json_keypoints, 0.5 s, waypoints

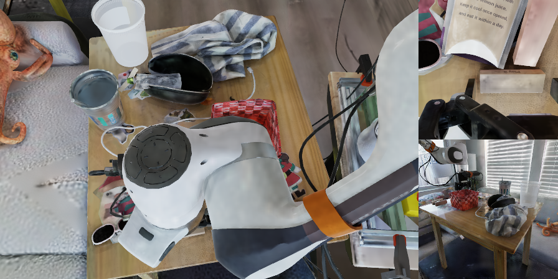R 512 288 19, 0 0 -100, -97 -24 0, 88. Camera 452 415 660, 3 -45 -89, -100 -5 -1
{"arm": {"points": [512.8, 287.2, 138.7, 565.0, 301.0, 18.6, 459.9, 274.5, 18.7]}}

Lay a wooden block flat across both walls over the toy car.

{"arm": {"points": [513.5, 287.3, 129.4, 565.5, 300.8, 9.3, 460.8, 274.2, 9.6]}}
